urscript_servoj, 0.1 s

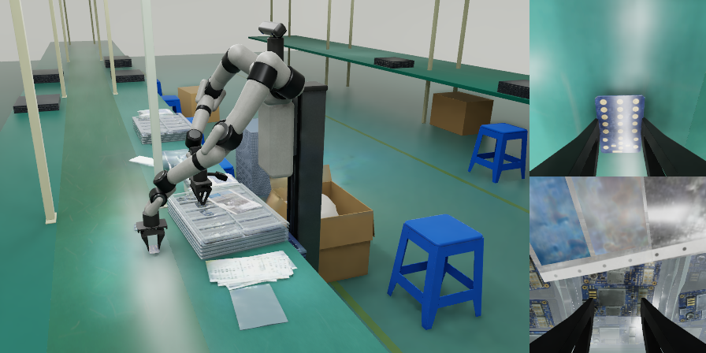R joints -33 52 -75 -111 -73 -30 -57, 300 -112 90, 0 0 -100, -11 99 0, 38. L joints -33 4 -57 -45 -30 29 -51, 518 82 18, 1 0 -100, -100 0 -1, 33. Torso joints 680. Base. Camera 648 1681 853, -31 -89 -34, -95 32 0
servoj([-0.5686, 0.9093, -1.3170, -1.9314, -1.2814, -0.5268, -0.9874]) # right
rq_move(147) # right
servoj([-0.5735, 0.0622, -0.9930, -0.7801, -0.5179, 0.5033, -0.8975]) # left
rq_move(161) # left
set_torso([0.680])
set_base([0.000, 0.000, 0.0000])

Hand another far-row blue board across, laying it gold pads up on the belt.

servoj([-0.5686, 0.9049, -1.3152, -1.9314, -1.2814, -0.5277, -0.9874]) # right
rq_move(68) # right
rq_move(174) # left
set_base([0.000, 0.000, 0.0001])
